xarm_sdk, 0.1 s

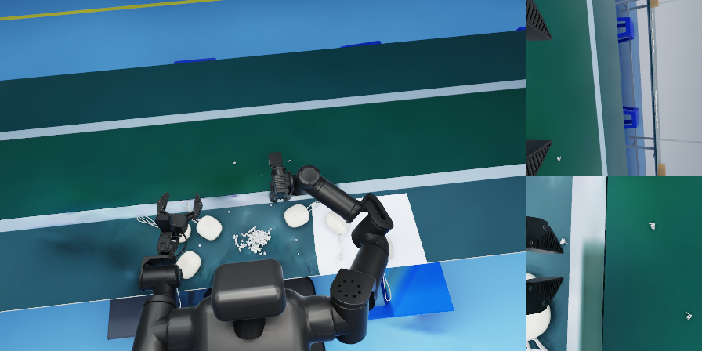R 426 -135 67, 4 1 -100, 2 -100 -1, 29. L 478 242 143, 95 -14 -27, -15 -99 -3, 108. Camera 51 -48 1270, 37 -2 -93, -11 -99 -2
right.set_servo_cartesian([425.8, -134.8, 66.9, -179.6, -2.5, 1.2])
right.set_gripper_position(227)
left.set_servo_cartesian([478.1, 241.9, 142.8, -174.3, -74.4, -14.1])
left.set_gripper_position(850)

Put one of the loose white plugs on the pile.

right.set_servo_cartesian([423.0, -121.1, 59.3, -180.5, -0.6, 0.8])
right.set_gripper_position(219)
